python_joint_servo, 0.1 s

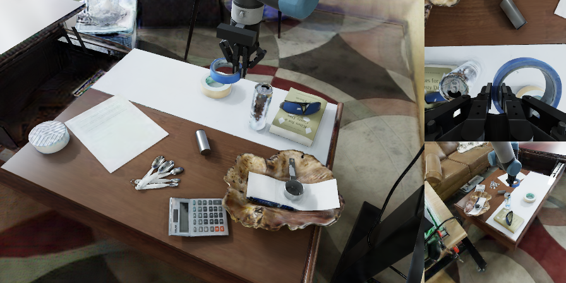R joints -191 -20 87 -158 -90 -113, 665 7 203, 0 0 -100, 98 20 0, 12. Camera 337 610 691, 37 -53 -76, -81 -59 3
arm.servo_j([-3.334, -0.343, 1.521, -2.751, -1.575, -1.967])
arm.gripper.move(0.012)

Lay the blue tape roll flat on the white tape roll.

arm.servo_j([-3.415, -0.226, 1.183, -2.522, -1.571, -1.988])
arm.gripper.move(0.000)
